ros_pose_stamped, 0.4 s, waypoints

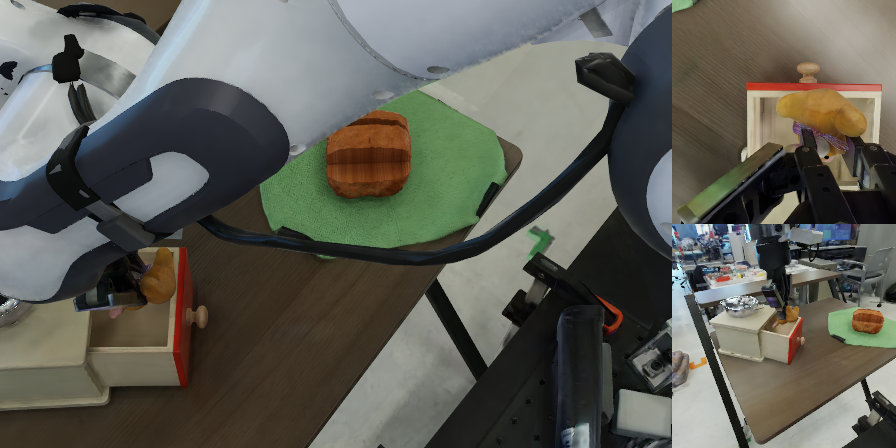R 618 188 130, -13 -9 -99, -72 69 3, 24. Camera 236 332 816, 35 -39 -85, -74 -67 0
pose: {position: {x: 0.6179, y: 0.1884, z: 0.1299}, orientation: {x: 0.392, y: -0.917, z: 0.015, w: 0.078}}
gripper: {position: 0.0243}

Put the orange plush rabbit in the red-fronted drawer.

pose: {position: {x: 0.6327, y: 0.1989, z: 0.0961}, orientation: {x: 0.381, y: -0.924, z: 0.003, w: 0.009}}
gripper: {position: 0.0000}
